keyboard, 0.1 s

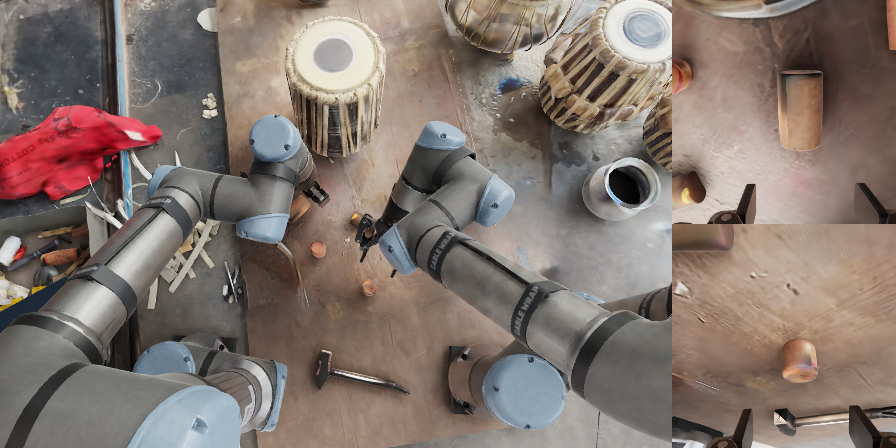R 77 899 149, -31 74 -59, 89 1 -45, 67. L -74 908 327, 10 99 9, -69 0 73, 69. Camera 989, -1 97 26, 100 1 0

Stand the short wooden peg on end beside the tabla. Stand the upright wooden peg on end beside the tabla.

R> a2 f14 s7 x1 L> a6 f9 s5 i2 l2
